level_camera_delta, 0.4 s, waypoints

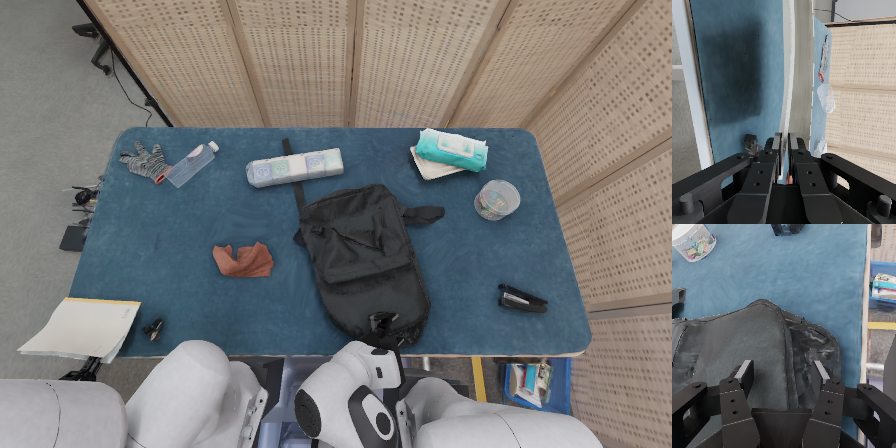R 150 795 31, 60 68 43, 22 37 -90, 51. L -540 746 -46, 6 42 90, 1 -91 42, 6. Camera 851, 0 93 36, 100 0 0

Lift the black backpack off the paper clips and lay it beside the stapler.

R491503514504499501500 L494495494502494502494
